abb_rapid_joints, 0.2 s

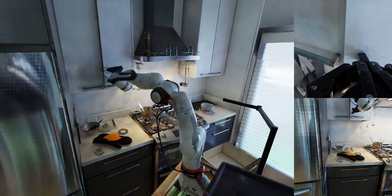R joints 10 22 -9 -81 46 175 135, 870 -10 585, 95 7 -30, 8 -100 1, 1. Camera -274 707 870, 64 -70 -33, -74 -68 0
MoveAbsJ [9.9,21.8,-9.0,-81.3,45.5,175.1,135.5], vmax, fine, tool0;
g_MoveTo 0.7;

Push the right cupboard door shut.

MoveAbsJ [10.6,27.5,-11.2,-73.6,44.3,175.5,139.1], vmax, fine, tool0;
g_MoveTo 0.6;
